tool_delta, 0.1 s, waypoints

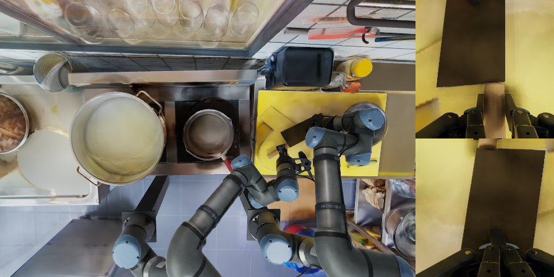R 492 1116 -115, -30 93 -22, -59 0 81, 0. L 384 1125 -204, 24 90 35, 48 20 -85, 25. Camera 1173, 3 99 -14, 100 -3 0

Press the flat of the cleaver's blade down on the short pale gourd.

R499501502500500500501 L500500500500500500475
